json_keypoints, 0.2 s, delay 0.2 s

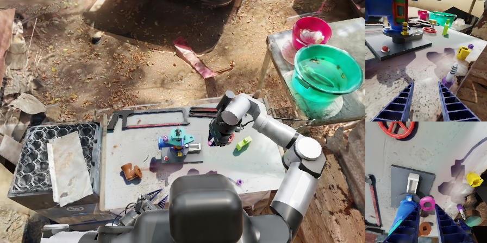R 405 -122 180, -5 21 -98, -97 -25 0, 26. L 215 113 47, 65 -73 -20, -71 -68 18, 43. Camera 18 17 1204, 44 -1 -90, -6 -100 -2
{"right": {"points": [410.8, -146.9, 297.6, 426.9, -116.3, 180.4, 382.4, -127.8, 180.3]}, "left": {"points": [136.8, 200.2, 71.2, 192.9, 91.2, 52.7, 237.2, 133.8, 41.6]}}

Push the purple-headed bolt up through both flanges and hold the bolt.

{"right": {"points": [434.0, -161.5, 315.3, 444.5, -129.4, 199.0, 412.6, -135.5, 198.9]}, "left": {"points": [117.1, 199.2, 58.6, 164.6, 86.2, 38.8, 214.3, 126.0, 33.9]}}
